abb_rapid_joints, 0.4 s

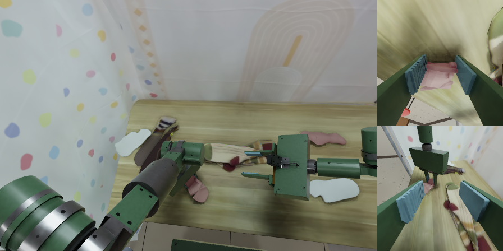R joints 44 93 -73 -103 86 -47 37, 410 -60 186, 11 88 -47, 99 -12 0, 55. L joints 136 -119 -98 -93 149 40 -56, 381 124 30, -3 -8 -100, 80 -60 3, 44. Camera 221 16 817, 42 15 -89, 11 -99 -12
T_ROB_R: MoveAbsJ [44.3,93.0,-72.8,-102.9,86.1,-47.0,36.9], vmax, fine, tool0;
T_ROB_R: g_MoveTo 55.4;
T_ROB_L: MoveAbsJ [135.6,-119.4,-97.6,-92.7,149.4,39.6,-56.0], vmax, fine, tool0;
T_ROB_L: g_MoveTo 44.4;

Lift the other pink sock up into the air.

T_ROB_R: g_MoveTo 54.6;
T_ROB_L: MoveAbsJ [134.7,-120.0,-97.9,-93.7,151.4,38.6,-59.9], vmax, fine, tool0;
T_ROB_L: g_MoveTo 40.5;
